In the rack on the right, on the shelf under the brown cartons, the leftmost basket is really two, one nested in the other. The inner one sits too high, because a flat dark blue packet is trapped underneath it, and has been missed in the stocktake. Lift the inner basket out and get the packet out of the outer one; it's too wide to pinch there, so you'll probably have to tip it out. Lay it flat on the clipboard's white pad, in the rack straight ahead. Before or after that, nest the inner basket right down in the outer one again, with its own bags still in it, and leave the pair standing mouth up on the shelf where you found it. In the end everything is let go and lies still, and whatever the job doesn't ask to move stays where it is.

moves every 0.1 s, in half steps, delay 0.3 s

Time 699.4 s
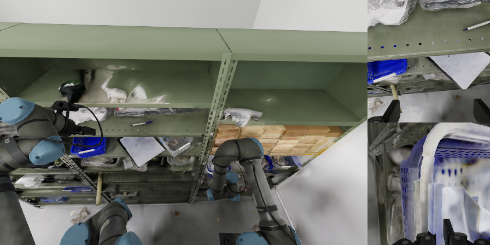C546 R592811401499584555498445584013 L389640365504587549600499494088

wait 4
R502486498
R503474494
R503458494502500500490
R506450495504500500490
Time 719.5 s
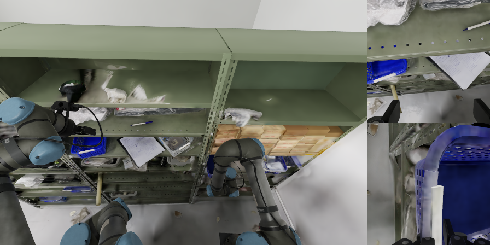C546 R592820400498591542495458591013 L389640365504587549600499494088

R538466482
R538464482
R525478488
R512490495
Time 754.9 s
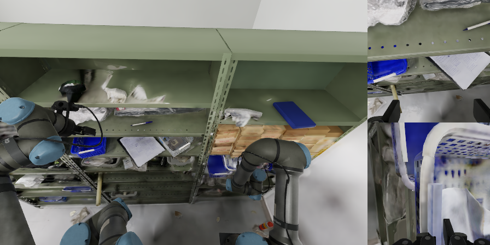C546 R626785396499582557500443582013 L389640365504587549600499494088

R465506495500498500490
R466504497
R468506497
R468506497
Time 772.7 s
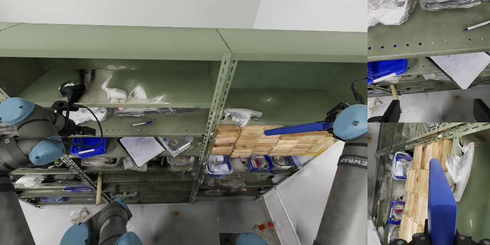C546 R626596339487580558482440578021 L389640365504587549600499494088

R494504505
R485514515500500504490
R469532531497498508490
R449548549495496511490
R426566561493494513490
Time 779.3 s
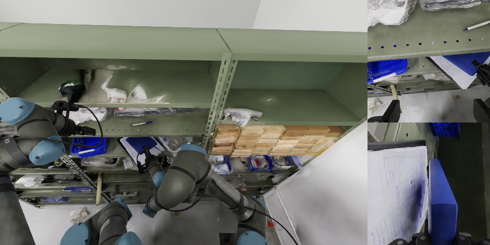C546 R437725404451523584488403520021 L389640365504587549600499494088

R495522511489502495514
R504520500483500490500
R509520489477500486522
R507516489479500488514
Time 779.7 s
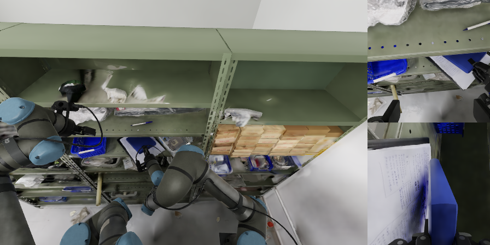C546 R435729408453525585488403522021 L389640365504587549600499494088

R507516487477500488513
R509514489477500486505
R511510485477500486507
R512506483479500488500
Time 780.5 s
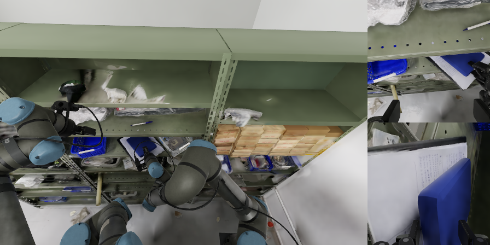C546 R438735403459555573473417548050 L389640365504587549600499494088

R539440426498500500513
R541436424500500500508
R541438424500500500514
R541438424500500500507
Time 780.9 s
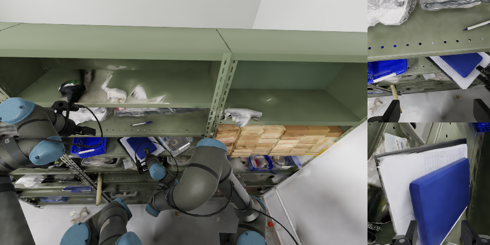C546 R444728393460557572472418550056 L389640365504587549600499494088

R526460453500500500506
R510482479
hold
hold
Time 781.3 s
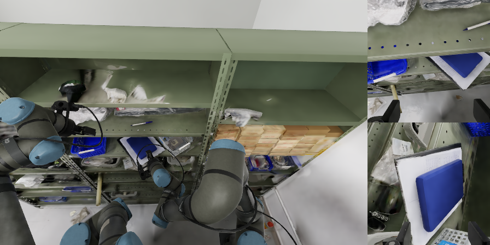C546 R452715378461558572472418550070 L389640365504587549600499494088

hold
hold
hold
hold
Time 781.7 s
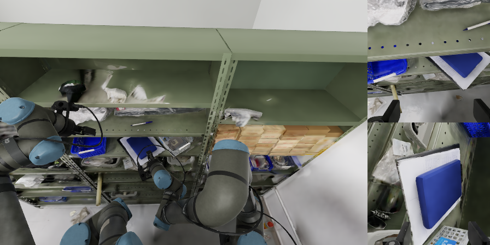C546 R452715378461557572472418550070 L389640365504587549600499494088

hold
hold
hold
hold
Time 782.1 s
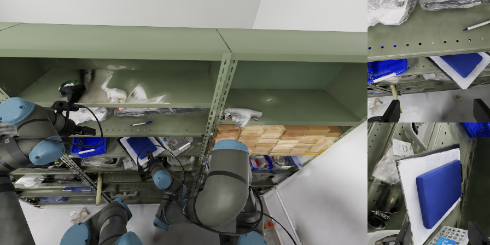C546 R451715378461557572472418550070 L389640365504587549600499494088

hold
hold
hold
hold
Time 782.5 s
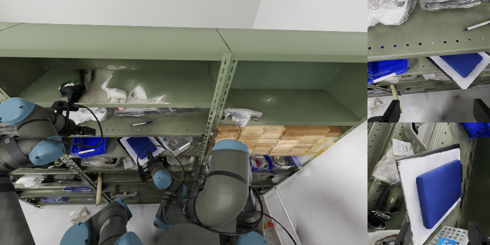C546 R452715378461557572472418550070 L389640365504587549600499494088

done
